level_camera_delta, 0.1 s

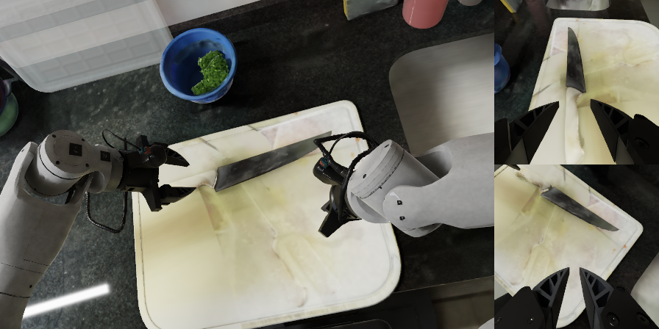R 34 750 195, -26 94 22, 64 0 77, 17. L -257 789 269, 55 82 17, 28 0 -96, 61. Camera 870, -16 93 34, 99 17 0

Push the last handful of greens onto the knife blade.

R500500500500500500499 L492466500501500500501
